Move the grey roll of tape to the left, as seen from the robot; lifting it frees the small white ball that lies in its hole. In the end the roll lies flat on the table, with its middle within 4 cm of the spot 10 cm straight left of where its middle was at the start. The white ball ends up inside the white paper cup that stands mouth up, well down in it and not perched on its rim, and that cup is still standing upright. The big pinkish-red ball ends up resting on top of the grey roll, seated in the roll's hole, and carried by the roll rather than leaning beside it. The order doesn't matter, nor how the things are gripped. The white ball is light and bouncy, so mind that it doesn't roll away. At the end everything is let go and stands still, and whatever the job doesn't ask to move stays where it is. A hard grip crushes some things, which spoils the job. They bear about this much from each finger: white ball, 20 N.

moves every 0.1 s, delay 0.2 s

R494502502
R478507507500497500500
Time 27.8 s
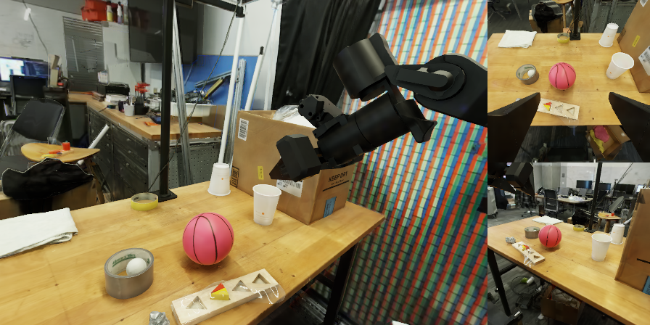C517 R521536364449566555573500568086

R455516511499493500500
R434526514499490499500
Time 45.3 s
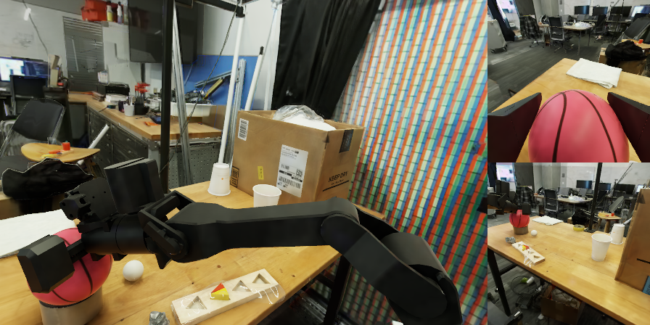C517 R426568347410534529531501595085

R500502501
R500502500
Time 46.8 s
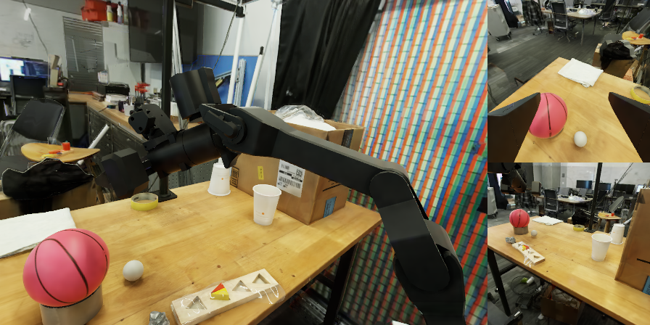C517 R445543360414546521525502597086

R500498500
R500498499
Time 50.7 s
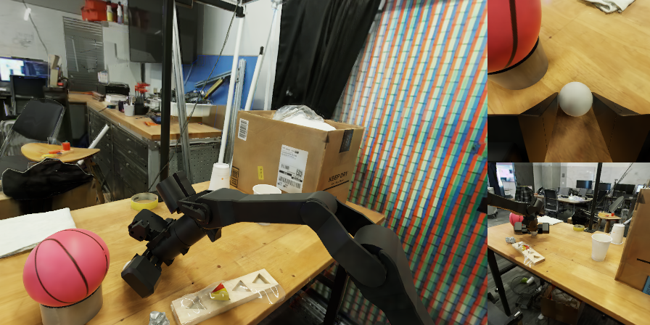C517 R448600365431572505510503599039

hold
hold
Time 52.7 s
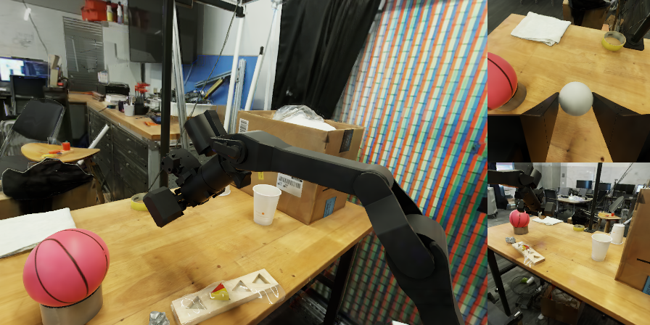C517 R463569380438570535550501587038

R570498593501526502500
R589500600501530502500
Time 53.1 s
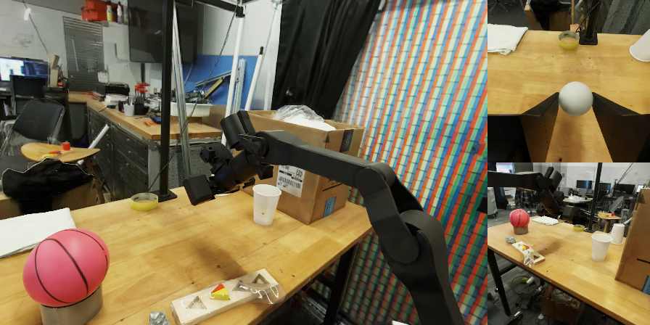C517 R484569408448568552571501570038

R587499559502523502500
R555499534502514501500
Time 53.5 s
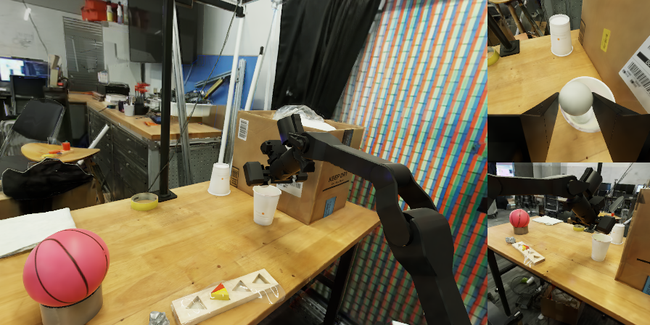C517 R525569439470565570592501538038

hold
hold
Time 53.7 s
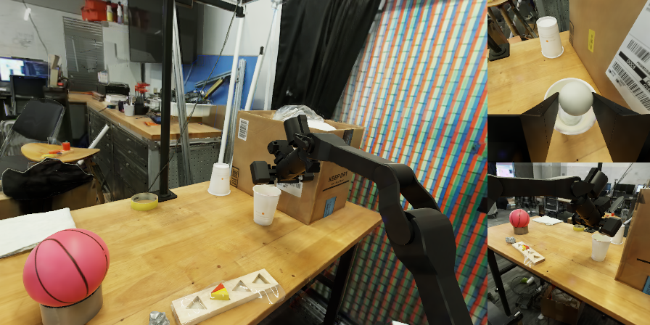C517 R526569439470565570593501538038

hold
hold
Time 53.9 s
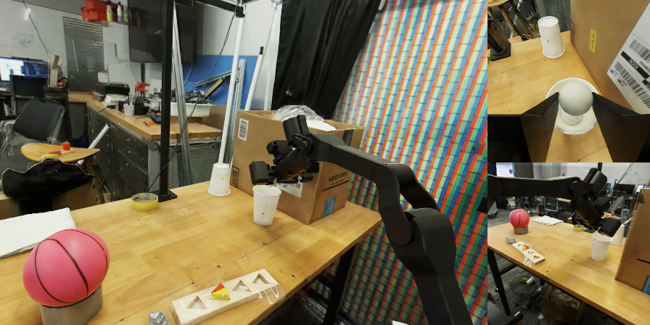C517 R526569439470565570593501538038

R499504503
R498508506501500500500
R496513508502500500500
R497514508
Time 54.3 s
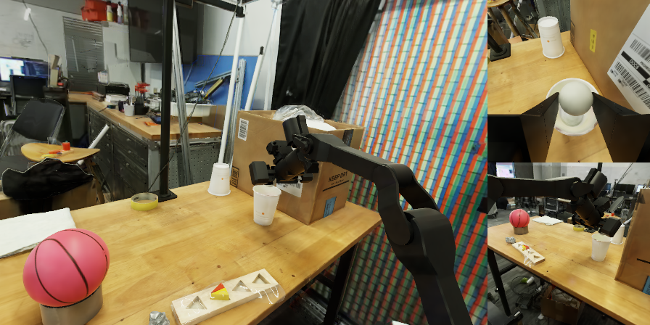C517 R525570440470564571593501538038

R496512508502499501500
R496512507
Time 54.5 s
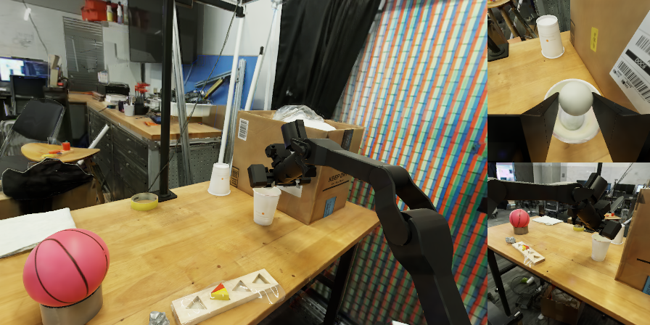C517 R525572442470564571593501538038

R499510505
R499506503
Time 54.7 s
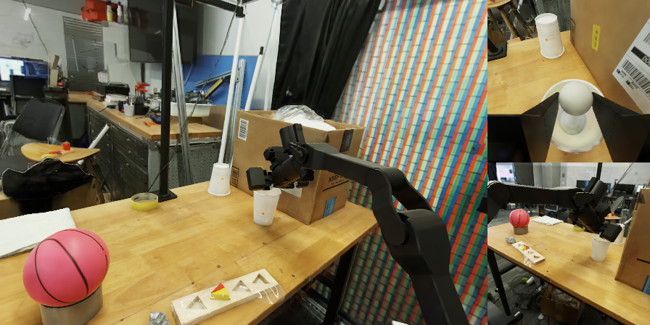C517 R524575444469562572592502538038

R500502502500500500514
R500500501500500500506
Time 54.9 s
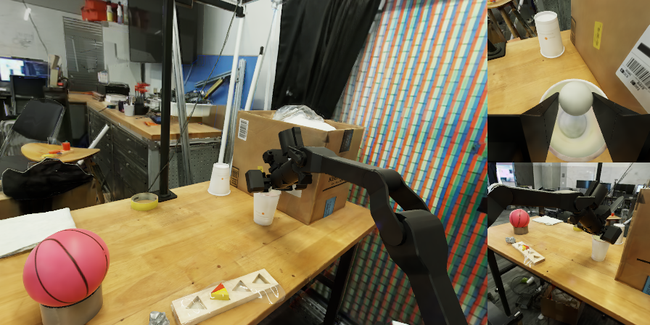C517 R524577444469562572592502538038

hold
R500500500500500500494
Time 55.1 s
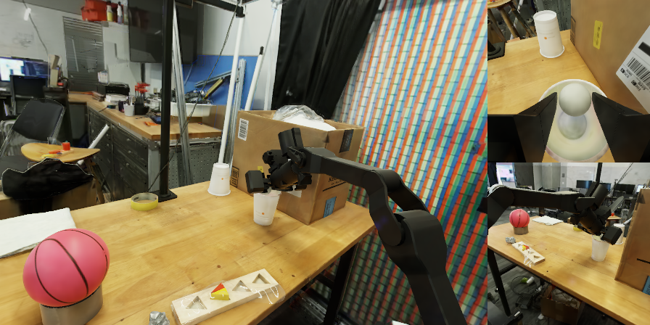C517 R524577444469562572592502538047

R500500500500500500506
hold
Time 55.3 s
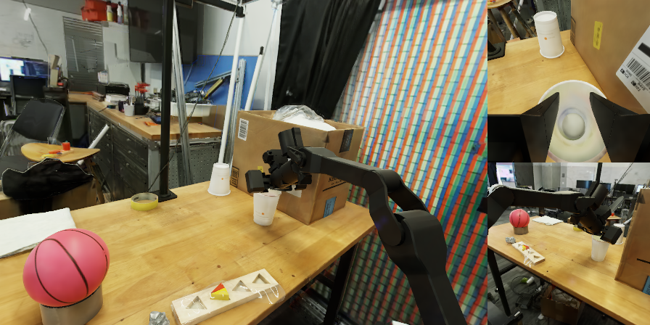C517 R524577444469562572592502538046

hold
hold
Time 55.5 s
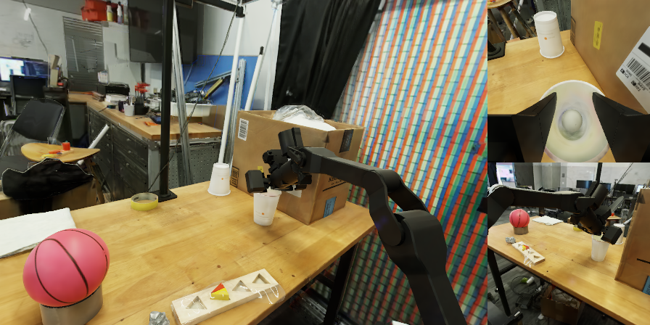C517 R524577444469562572592502538045

R506482487
R511465474
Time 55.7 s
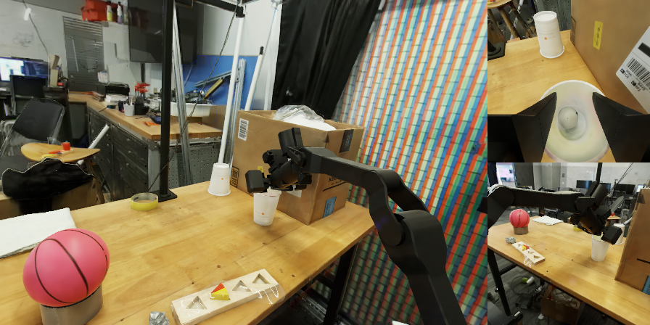C517 R524577444469562572592502538045

R514459464501500500540
R516463460501500500540
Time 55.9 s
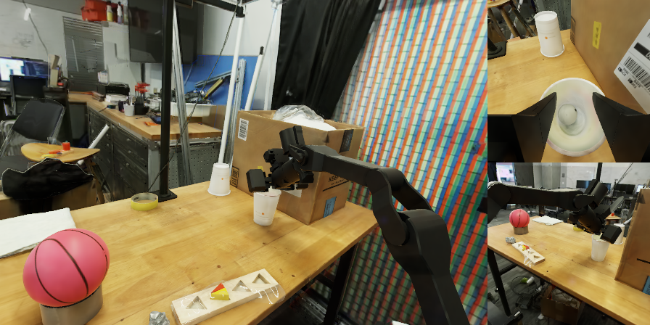C517 R525573441469563572592502538045

R510482475500500500527
R503492492500500500505
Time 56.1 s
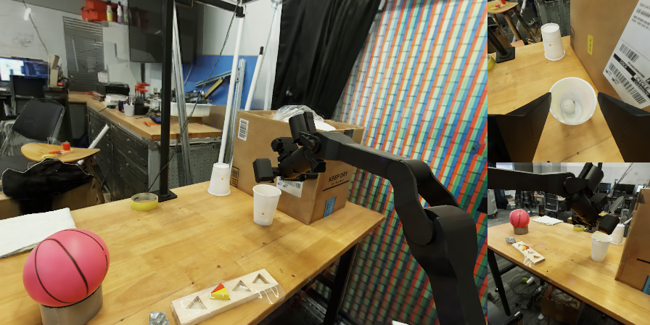C517 R529563432469562572592502538080

hold
hold
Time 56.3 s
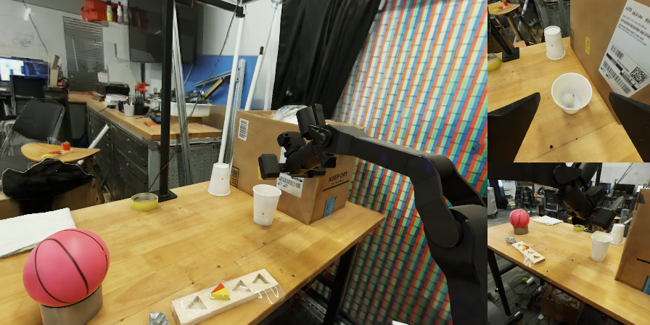C517 R530560430469562572592502538087

hold
hold
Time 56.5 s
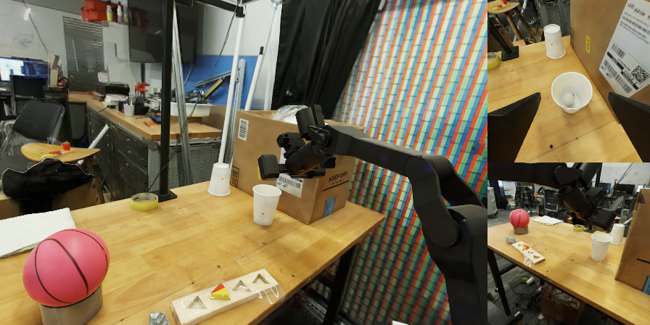C517 R530561430469562572592502538086

hold
hold
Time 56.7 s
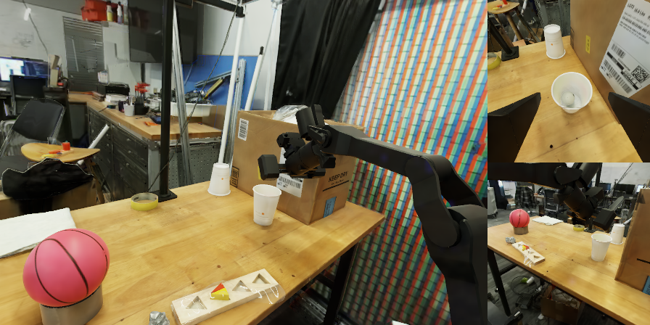C517 R530561430469562572592502538086

hold
hold
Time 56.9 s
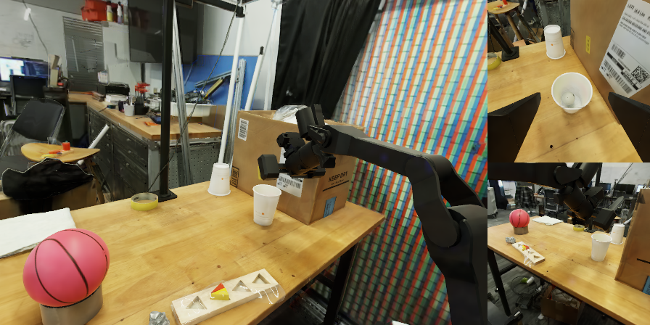C517 R530561430469562572592502538086

hold
hold
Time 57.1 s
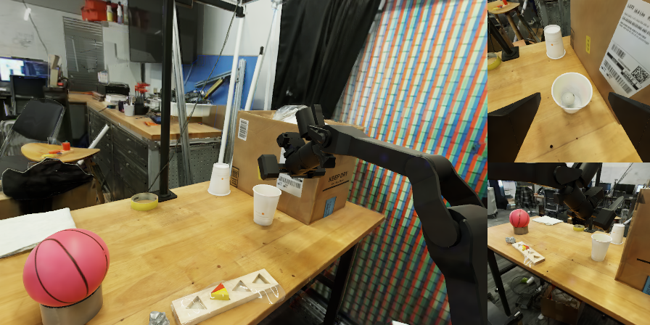C517 R530561430469562572592502538086

hold
hold
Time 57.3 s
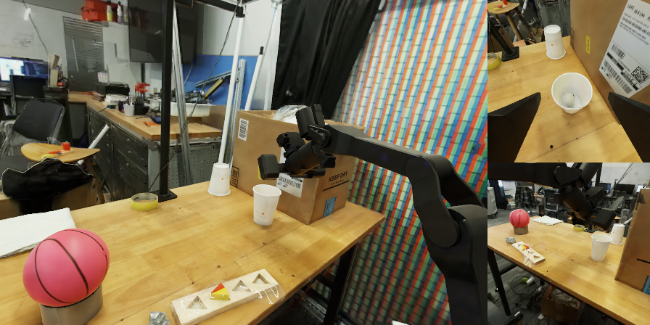C517 R530561430469562572592502538086

hold
hold
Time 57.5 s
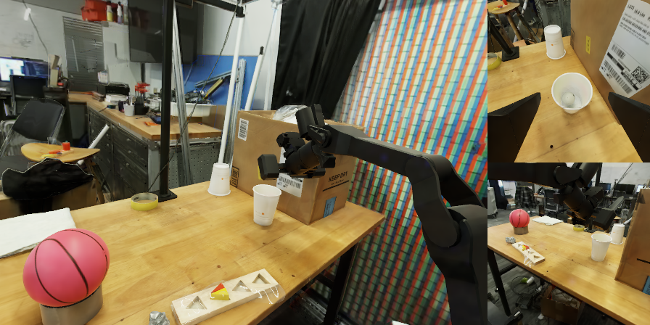C517 R529561430469562572592502538086

done
